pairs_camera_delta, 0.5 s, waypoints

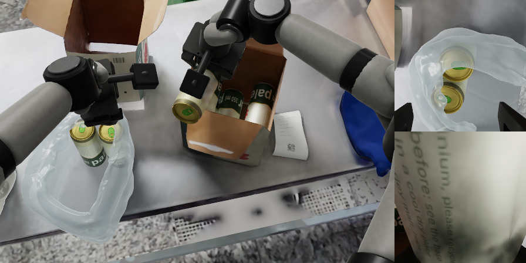R 25 -122 963, -8 37 93, -91 -40 9, 56. L -169 -47 927, 8 31 95, 21 92 -32, 62. Camera 1100, 0 -44 -90

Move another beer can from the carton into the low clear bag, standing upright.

R: position x=-27 y=+22 z=-19 rotation rx=-7.5 ry=-3.9 rz=+8.7 grip=-14 | L: position x=+17 y=-3 z=-49 rotation rx=+11.0 ry=+7.6 rz=-0.2 grip=+5
